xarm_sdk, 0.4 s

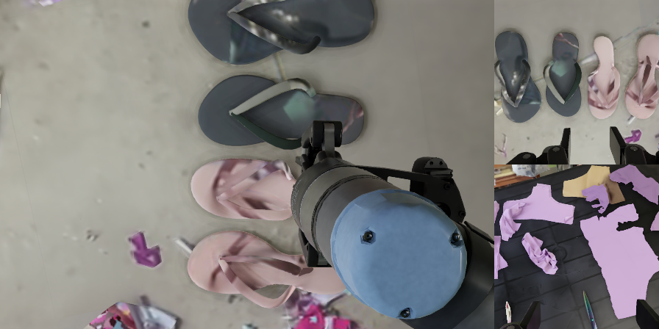R 374 -362 432, 51 1 -86, 1 -100 -1, 88. L 360 638 -364, 0 0 -100, -100 1 0, 40. Camera 468 786 368, -12 -12 -99, 3 -99 11
right.set_servo_cartesian([373.6, -362.3, 432.1, -179.4, -30.5, 0.2])
right.set_gripper_position(850)
left.set_servo_cartesian([360.1, 637.6, -364.0, -179.8, 0.0, -90.4])
left.set_gripper_position(387)

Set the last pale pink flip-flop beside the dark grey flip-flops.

finish()
